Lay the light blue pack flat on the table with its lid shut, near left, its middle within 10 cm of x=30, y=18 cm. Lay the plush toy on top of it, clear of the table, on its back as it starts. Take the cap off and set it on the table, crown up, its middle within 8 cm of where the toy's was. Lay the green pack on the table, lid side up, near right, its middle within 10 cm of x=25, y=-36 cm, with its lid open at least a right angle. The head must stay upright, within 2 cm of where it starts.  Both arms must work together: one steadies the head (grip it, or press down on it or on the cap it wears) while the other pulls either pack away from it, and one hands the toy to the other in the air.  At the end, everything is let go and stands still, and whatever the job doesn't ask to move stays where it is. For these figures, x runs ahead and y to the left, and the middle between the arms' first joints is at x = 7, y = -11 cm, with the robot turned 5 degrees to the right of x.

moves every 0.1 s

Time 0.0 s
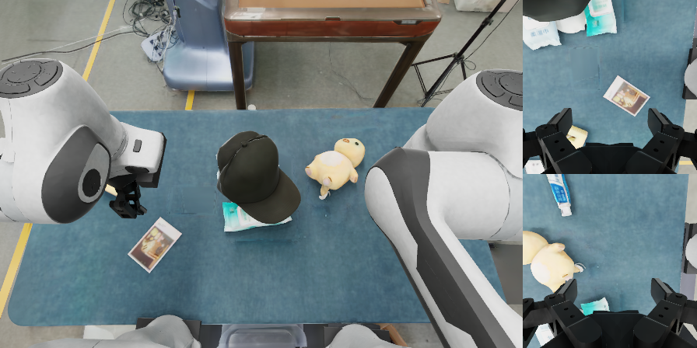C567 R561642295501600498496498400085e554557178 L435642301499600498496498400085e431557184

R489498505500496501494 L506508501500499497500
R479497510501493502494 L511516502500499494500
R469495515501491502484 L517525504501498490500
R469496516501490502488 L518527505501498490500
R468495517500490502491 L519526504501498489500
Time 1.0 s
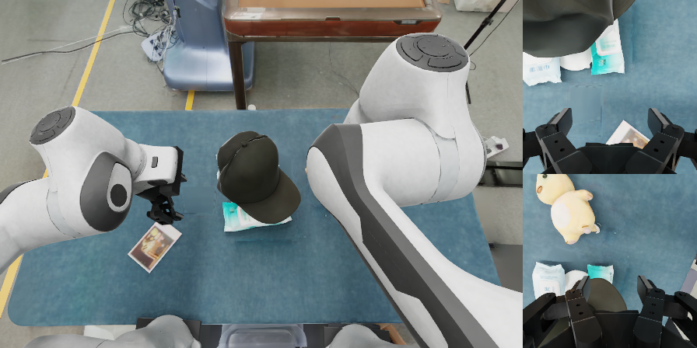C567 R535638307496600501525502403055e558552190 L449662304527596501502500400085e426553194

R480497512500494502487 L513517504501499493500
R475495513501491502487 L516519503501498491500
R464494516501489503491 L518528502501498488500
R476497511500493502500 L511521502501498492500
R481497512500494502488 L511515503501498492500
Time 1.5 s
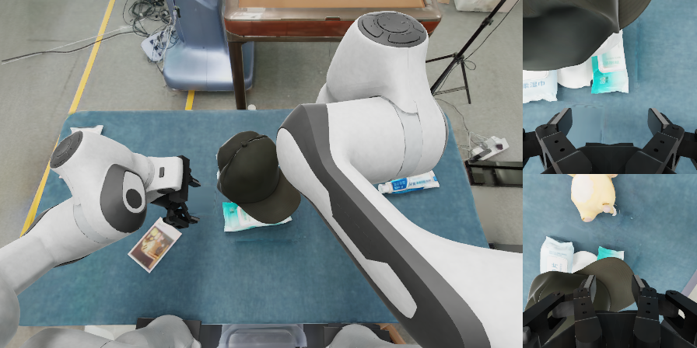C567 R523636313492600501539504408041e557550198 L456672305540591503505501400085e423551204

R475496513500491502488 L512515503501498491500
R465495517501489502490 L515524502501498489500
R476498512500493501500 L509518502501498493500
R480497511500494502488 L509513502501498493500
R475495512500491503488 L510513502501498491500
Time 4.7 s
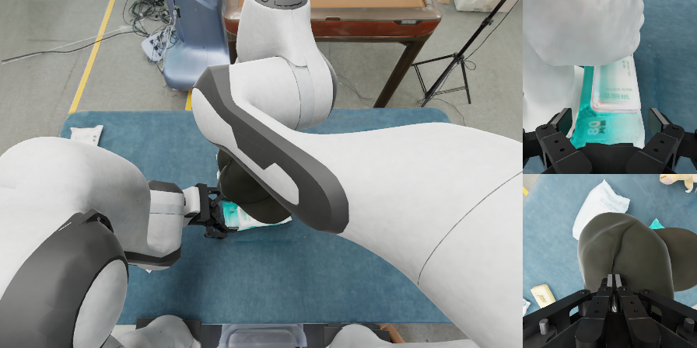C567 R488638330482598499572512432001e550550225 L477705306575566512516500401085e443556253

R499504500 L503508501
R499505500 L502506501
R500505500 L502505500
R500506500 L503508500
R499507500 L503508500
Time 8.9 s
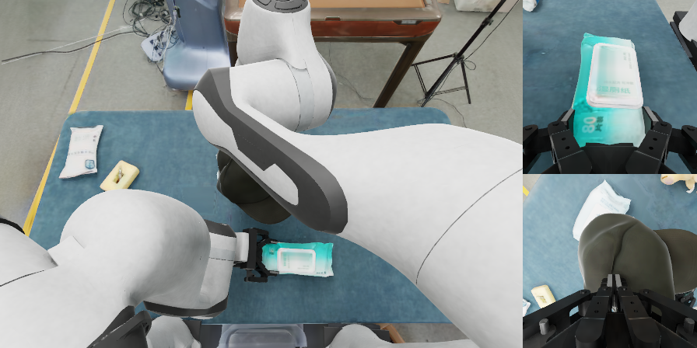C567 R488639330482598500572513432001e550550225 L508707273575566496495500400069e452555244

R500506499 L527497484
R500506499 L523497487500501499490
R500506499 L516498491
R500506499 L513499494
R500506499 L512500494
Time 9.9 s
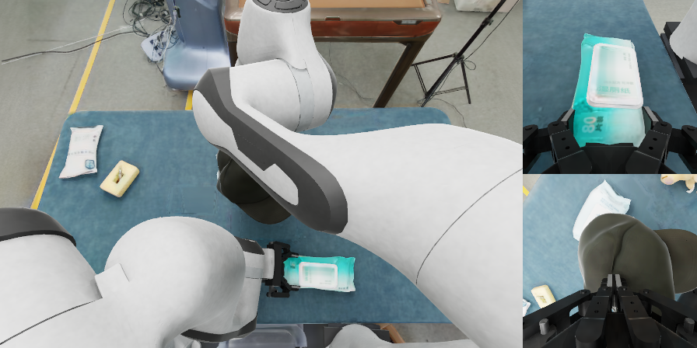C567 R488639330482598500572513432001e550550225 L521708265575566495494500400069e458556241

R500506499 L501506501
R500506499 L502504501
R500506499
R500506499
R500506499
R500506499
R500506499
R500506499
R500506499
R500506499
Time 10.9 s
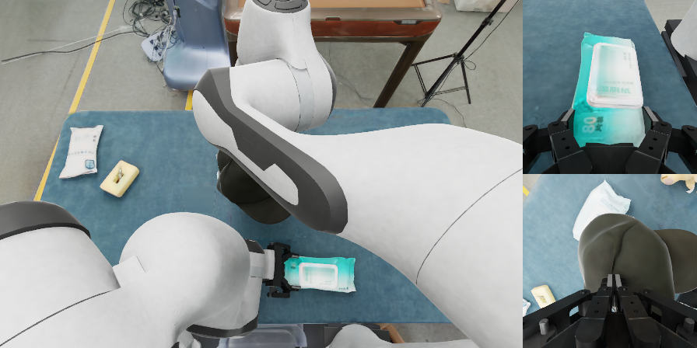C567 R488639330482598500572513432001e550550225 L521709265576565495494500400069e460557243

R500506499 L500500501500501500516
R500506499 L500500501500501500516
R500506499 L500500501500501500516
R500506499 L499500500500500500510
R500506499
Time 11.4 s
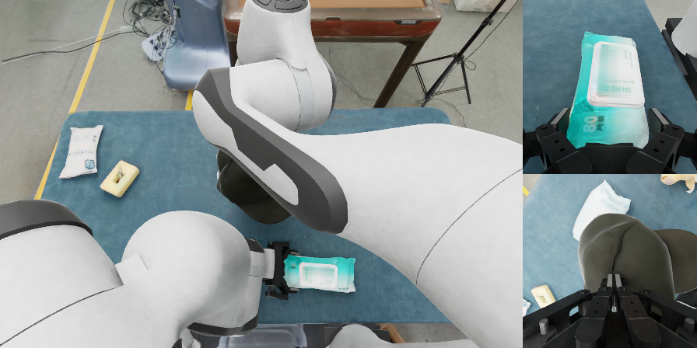C567 R488639330482598500572513432001e550550225 L521710265575566495493500400085e460557243

R500506499
R500506499
R500506499
R500506499
R500506499
R500506499
R500506499 L504493500500500502500
R500506499 L507487499500500503500
R500506499 L512482498500500505500
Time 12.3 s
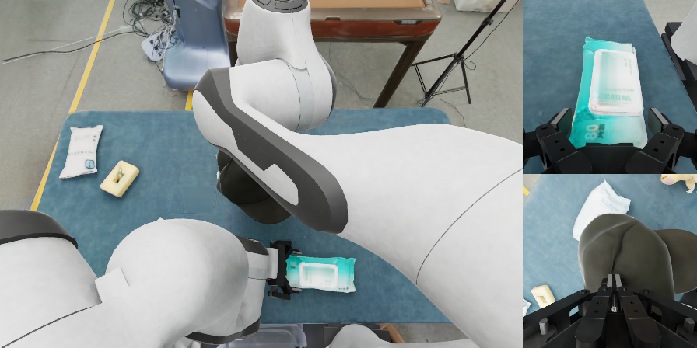C567 R488639330482598500572513432001e550550225 L523706265574567495493500400085e458555240

R500506499 L514482497500501505500
R500506499 L517488496500501504500
R500506499 L520491495
R500506499 L520498493
R500506499 L520500494
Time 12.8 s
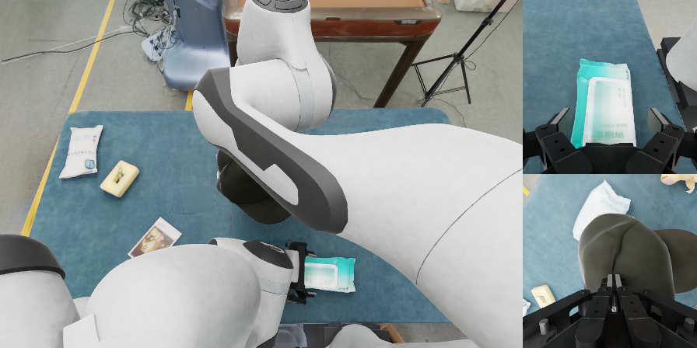C567 R488639330482598500572513432001e550550225 L532700262571570494492500400085e456554235

R500506499 L511505496
R500506499 L503509497
R500506499 L499511497
R500506499 L501511497
R500506499 L501507496
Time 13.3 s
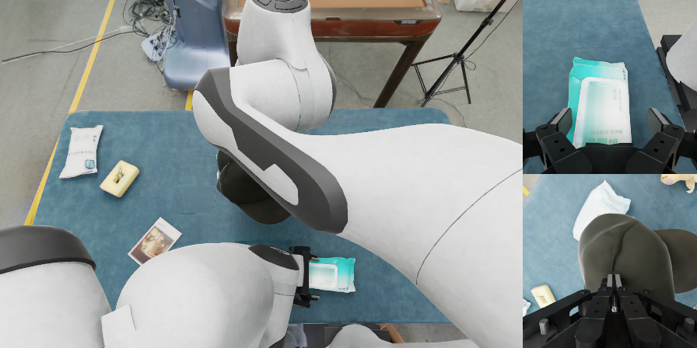C567 R488639330482598500572513432001e550550225 L534704261571570494492500400085e460555236

R500506499 L501503493
R500506499 L500501491
R500506499 L499500489
R500506499 L499497492
R500506499 L499493494
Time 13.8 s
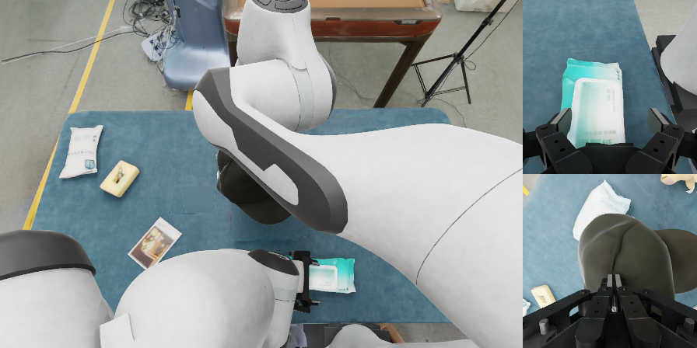C567 R488639330482598500572513432001e550550225 L534703258571570494492500400085e459555235

R500506499 L500488495
R500506499 L500486494
R500506499 L499486491
R500506499 L499487490
R500506499 L499488487
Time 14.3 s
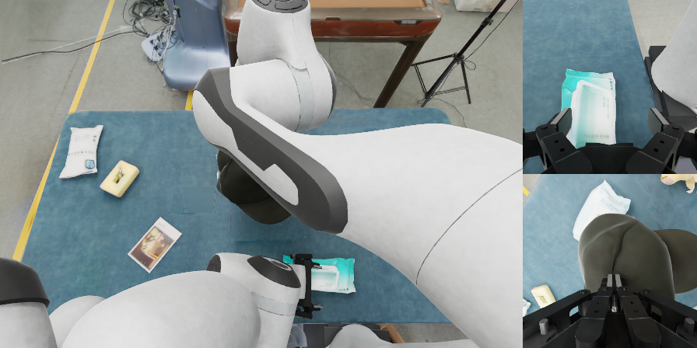C567 R488639330482598500572513432001e550550225 L533696255571570495492500400085e452552229

R500506499 L499489485
R500506499 L498492482
R500506499 L497494481
R500506499 L496498481500499501486
R500506499 L497500484500499501486
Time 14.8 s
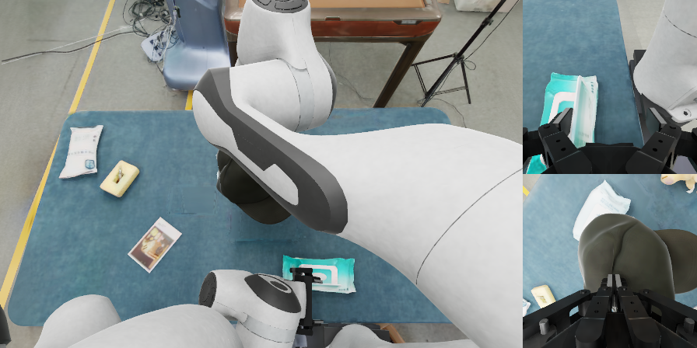C567 R488639330482598500572513432001e550550225 L532693246571571494493500400076e447550224

R500506499 L498501489501500500490
R500506499 L499502492501500500488
R500506499 L499503493500499500489
R500506499 L499503491500500500492
R500506499 L499503492
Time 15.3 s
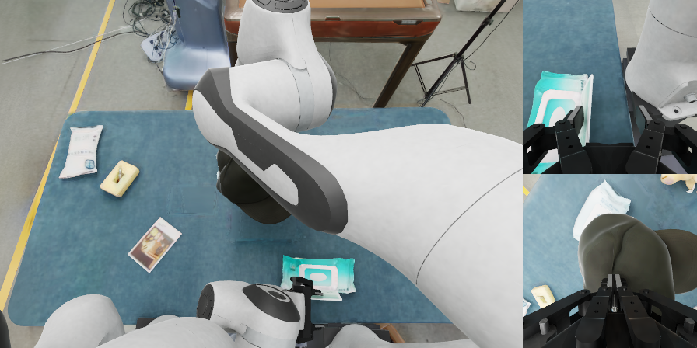C567 R488639330482598500572513432001e550550225 L531694242571571495492500400060e447550223

R500506499 L499504493
R500506499 L500504493
R500506499 L500503495
R500506499 L500502498
R500506499 L500501499
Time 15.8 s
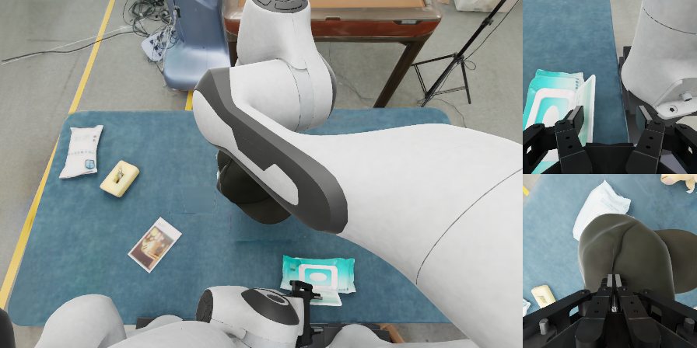C567 R488639330482598500572513432001e550550225 L531695240571571495492500400060e447550223

R500506499
R500506499
R500506499
R500506499
R500506499
R500506499
R500506499
R500506499
R500506499 L496493506
R500506499 L491485512
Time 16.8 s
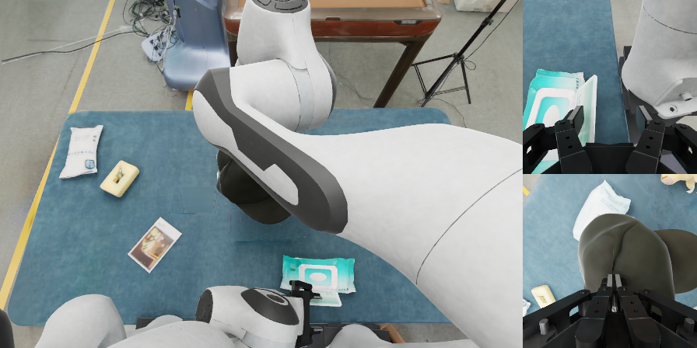C567 R488639330482598500572513432001e550550225 L530694241571571495493500400060e446550222

R500506499 L481480520501499502500
R500506499 L476481522502499504500
R500506499 L477484521503499505500
R500506499 L477492523505497508500
R500506499 L472500524508496512500
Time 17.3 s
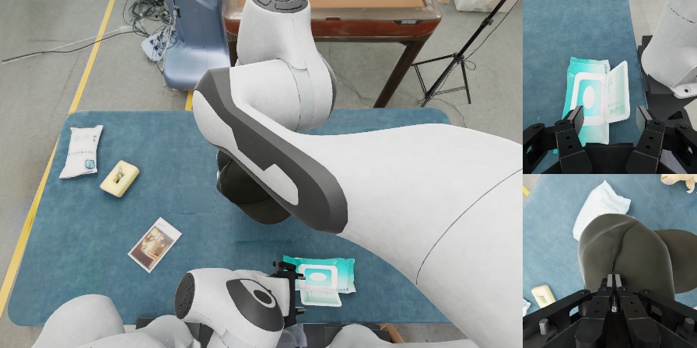C567 R488639330482598500572513432001e550550225 L519687253563578503496507400060e433549217

R500506499 L480503516507497509500
R500506499 L483504517507497508500
R500506499 L477507521508496510500
R500506499 L479507519507496510500
R500506499 L483506518505497505506
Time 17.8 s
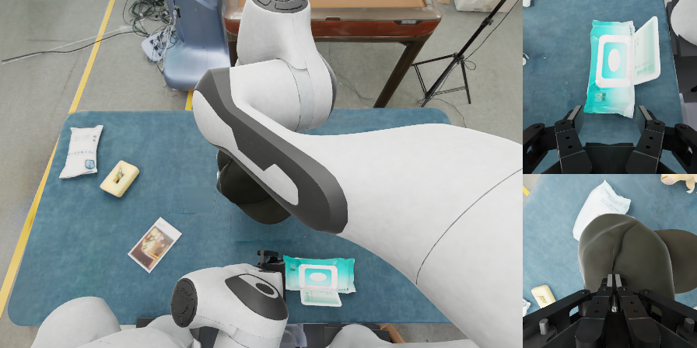C567 R488639330482598500572513432001e550550225 L508690261549586516500518402061e436549217

R500506499 L479508521505497504506
R500506499 L473511527506496504505
R500506499 L484508517504498502500
R500506499 L486508516502499499500
R500506499 L482510519501498497500
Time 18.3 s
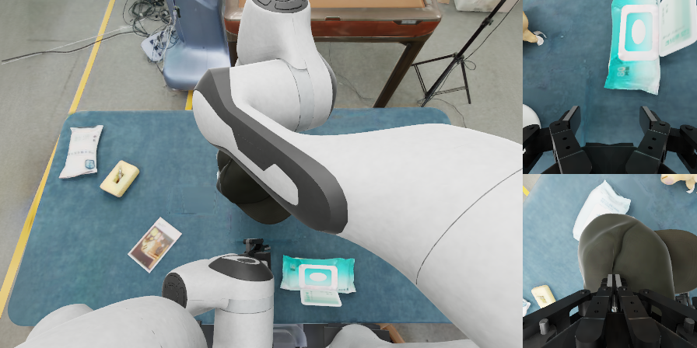C567 R488639330482598500572513432001e550550225 L498694271546586523504525403067e440549220

R500506499 L474514527502497497500
R500506499 L483510518502499498500
R500506499 L487509516501500496500
R500506499 L484510519500499493500
R500506499 L474515527499498492500
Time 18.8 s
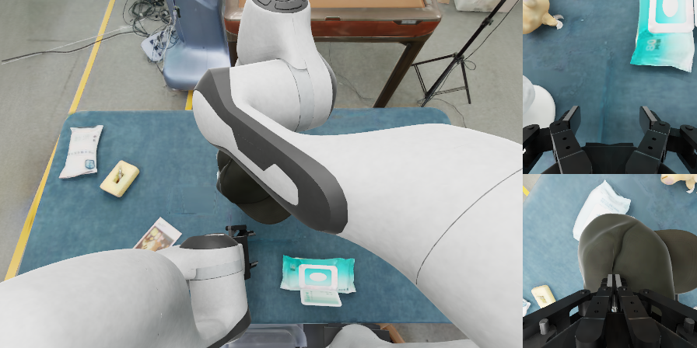C567 R488639330482598500572513432001e550550225 L488700282552581527509526404067e440549227

R500506499 L482511518500500495500
R500506499 L487506517499501495505
R500506499 L485505521499500493505
R500506499 L475509530499500491500
R500506499 L483508520499500494500
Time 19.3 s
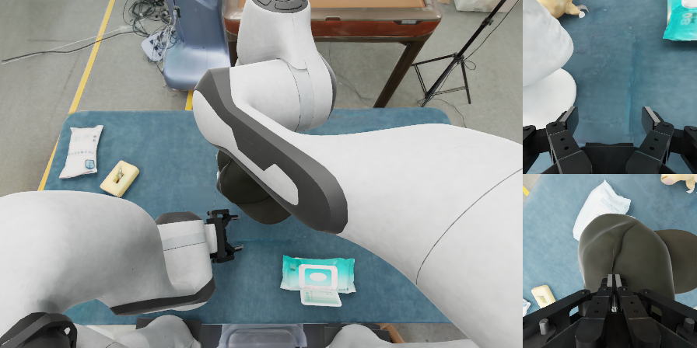C567 R488639330482598500572513432001e550550225 L479705293561575526513524404071e439551239

R500506499 L489502518498502496500
R500506499 L488496523498503495500
R500506499 L479497532498502493500
R500506499 L483501520499501495500
R500506499 L491496517498503497505
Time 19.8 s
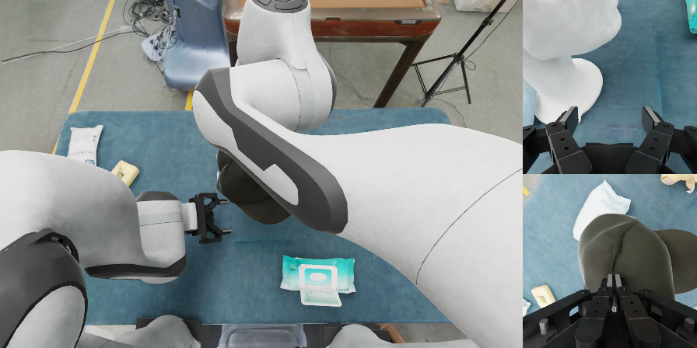C567 R488639330482598500572513432001e550550225 L472704304568570523512521403072e436554248

R500506499 L493488522498504497505
R500506499 L484483533497504496500
R500506499 L487490520498503497500
R500506499 L495493517497504498500
R500506499 L498490524497503498500
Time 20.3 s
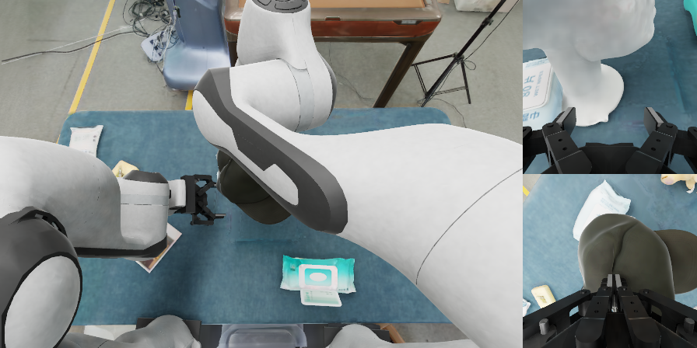C567 R488639330482598500572513432001e550550225 L468698316573567516507517402076e434554250

R500506499 L494486535496504498500
R500506499 L494492522497502499500
R500506499 L501495519496502499505
R500506499 L506493525496502499505
R500506499 L506489537495503498500
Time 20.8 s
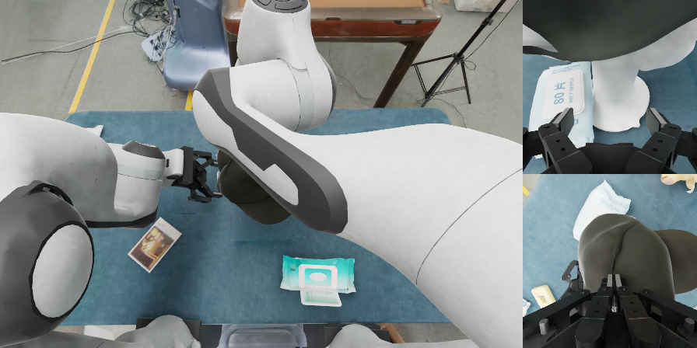C567 R488639330482598500572513432001e550550225 L468693331575565510503511401081e434557256

R500506499 L502494524496501499500
R500506499 L504497517496501499500
R500506499 L507496518496500500500
R500506499 L510495525496501500500
R500506499 L507497520496501500500
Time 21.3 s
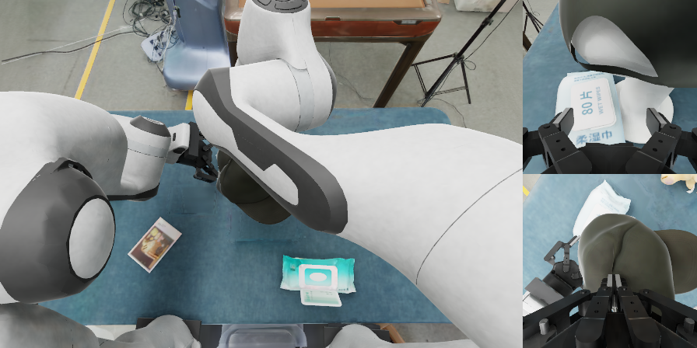C567 R488639330482598500572513432001e550550225 L472691343576564505502505400081e436561263

R500506499 L504498511497501500500
R500506499 L502497510
R500506499 L503497509498500500500
R500506499 L503499507
R500506499 L502499507
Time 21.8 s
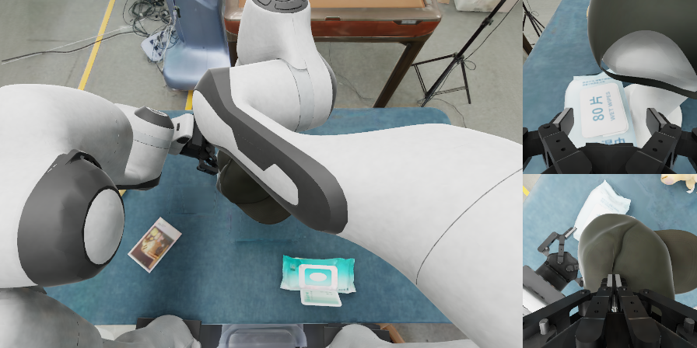C567 R488639330482598500572513432001e550550225 L474690348577564503502502400081e436563266

R500506499 L501498507498500500500
R500506499 L502498506
R500506499 L502499506
R500506499 L500499503
R500506499
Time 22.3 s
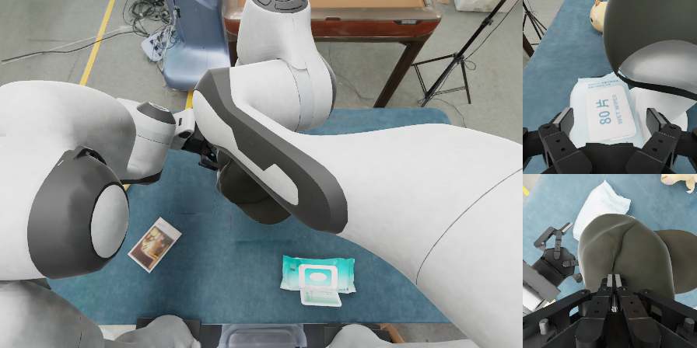C567 R488639330482598500572513432001e550550225 L475690350577564502502501400081e437564267

R500506499
R500506499
R500506499
R500506499
R500506499
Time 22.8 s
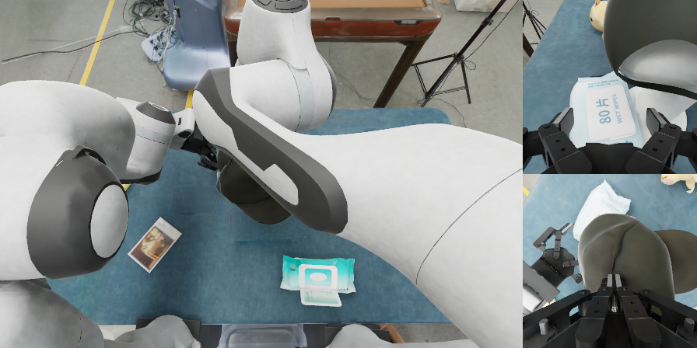C567 R488639330482598500572513432001e550550225 L474690350577564502502500400081e437564268

R500506499
R500506499
R500506499
R500506499 L504507500
R500506499 L507514500
R500506499 L510521502
R500506499 L510521504
R500506499 L508513504
R500506499 L505510502
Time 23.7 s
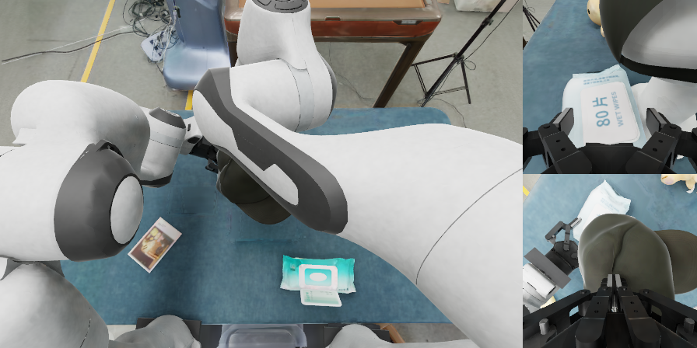C567 R488639331482598500572513432001e550550225 L478697350577564501502500400081e438567272

R500506499 L503510502
R500506499 L503509502
R500506499 L503508502
R500506499 L502506502
R500506499 L501508502
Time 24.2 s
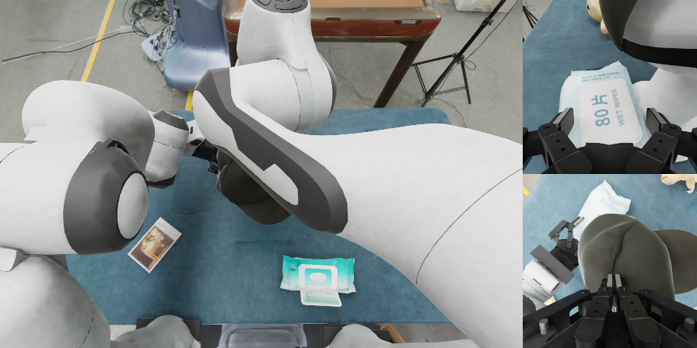C567 R488639331482598500572513432001e550550225 L479701350577564501502500400081e439569274

R500506499 L502509502
R500506499 L502508502
R500506499 L502508502
R500506499 L501505502
R500506499 L501503502
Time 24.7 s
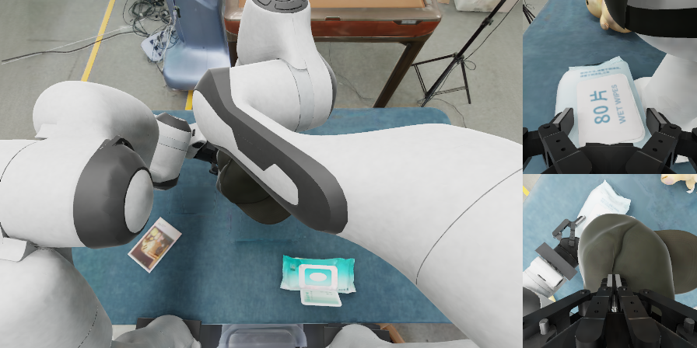C567 R488639331482598500572513432001e550550225 L480703350577564501502500400081e439571275

R500506499 L501501502500499500460
R500506499 L501501501500499500460
R500506499 L501501501500499500460
R500506499 L501504500500500501460
R500506499 L501504500500500501460
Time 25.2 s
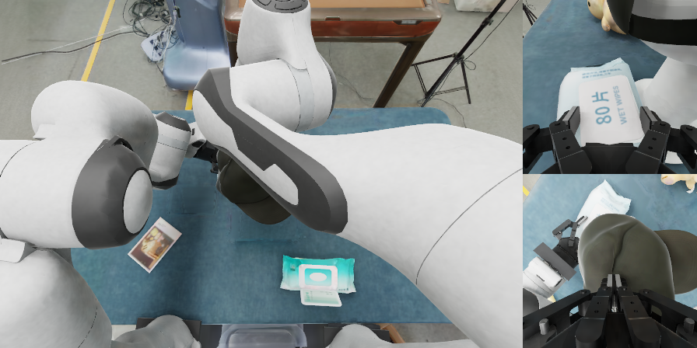C567 R488639331482598500572513432001e550550225 L480703351577564502502500400067e439570275

R500506499 L501504500500500501460
R500506499 L501504500500500500460
R500506499 L501504500
R500506499 L501504500
R500506499 L501504500
R500506499 L501504500
R500506499 L501504500
R500506499 L501504500
R500506499 L501504500
R500506499 L501504500
R500506499 L501504500
R500506499 L501504500
R500506499 L501504500
R500506499 L501504500
R500506499 L500501500
R500506499 L499498500
R500506499 L496497501
R500506499 L494495501
R500506499 L488495502
R500506499 L486496502
